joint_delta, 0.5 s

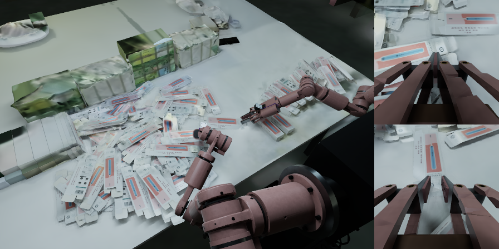R joints -71 75 72 -99 39 63 -15, 471 -100 20, 45 54 -71, 78 -63 1, 21. L joints -105 -96 132 -108 4 83 -24, 486 148 31, 49 -33 -81, -57 -82 -1, 0. Camera -84 573 962, 55 -33 -77, -51 -86 0

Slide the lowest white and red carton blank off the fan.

R481477512466509511513499 L476497498496485534499500
